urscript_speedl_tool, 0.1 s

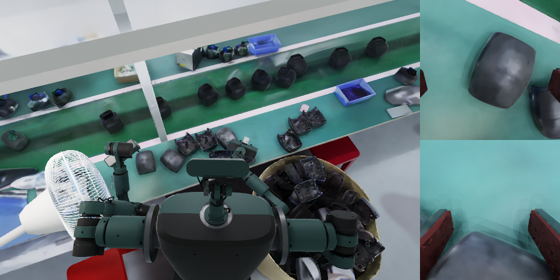R 206 1280 641, 27 74 61, 91 0 -41, 52. L -399 1161 513, -1 95 30, 77 -19 62, 86. Camera 1305, 0 89 46, 100 0 0

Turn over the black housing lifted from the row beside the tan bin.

speedl(in_tool([-0.013, 0.034, -0.025, -0.08, 0.06, 0.12]), a=5) # right
rq_move(102) # right
speedl(in_tool([0.000, 0.000, 0.000, 0.00, 0.00, 0.00]), a=5) # left
rq_move(0) # left
